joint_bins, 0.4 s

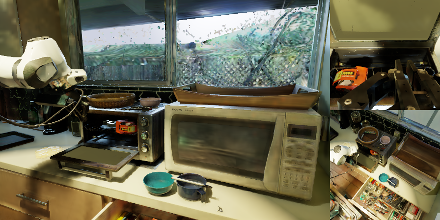R joints 5 -13 5 -132 3 150 0, 591 110 244, 48 10 -87, -14 99 4, 14. Camera 25 -605 436, 86 48 -19, 48 -88 -1

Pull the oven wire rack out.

128 136 129 132 127 135 129 40
